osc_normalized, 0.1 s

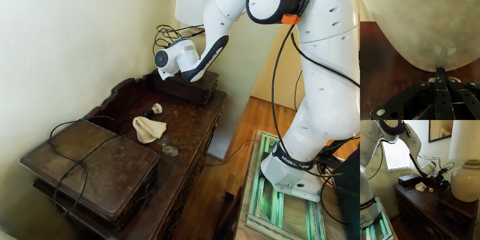R 587 -344 32, 1 -86 -51, -100 -1 1, 1. Camera 226 565 486, 28 -71 -65, -89 -44 10

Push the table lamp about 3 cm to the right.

[0.000, 0.000, 0.000, 0.000, 0.000, 0.000, 1.00]
